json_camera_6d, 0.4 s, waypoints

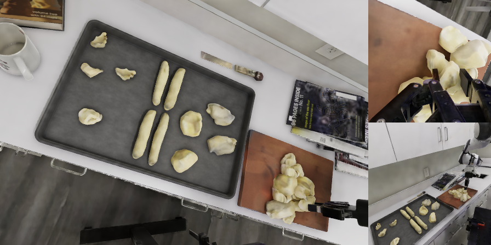R 415 271 767, -76 9 64, -65 -7 -76, 33. Camera 724, 32 -20 -93
{"arm": {"position": [0.415, 0.271, 0.767], "rotation": [0.024, 0.994, -0.110, -0.647, -0.068, -0.760], "gripper": 0.033}}

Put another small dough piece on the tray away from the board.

{"arm": {"position": [0.465, 0.265, 0.722], "rotation": [0.021, 0.993, -0.120, -0.647, -0.078, -0.758], "gripper": 0.000}}
